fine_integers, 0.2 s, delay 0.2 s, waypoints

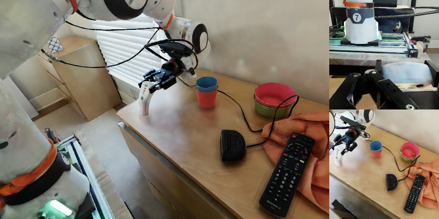R 375 156 103, -99 -8 -9, -8 100 -1, 66. Camera 136 -391 441, 38 70 -61, 79 -58 -18
37495,15602,10277,606,-16554,716,6607

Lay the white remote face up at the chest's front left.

41682,15649,4922,1037,-19169,747,2589
